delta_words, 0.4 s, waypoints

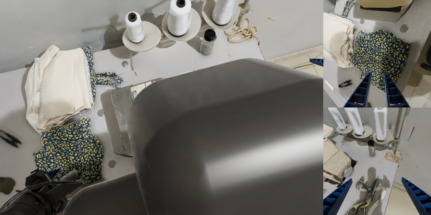R 368 675 304, -51 59 63, 77 -1 64, 101. L -285 805 49, 9 83 55, 53 43 -73, 25. Camera 918, 0 95 30, 100 0 0

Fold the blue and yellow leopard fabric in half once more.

L right 18 down 59 near 37 tipnear 5 cw 11 tipleft 9 close 1
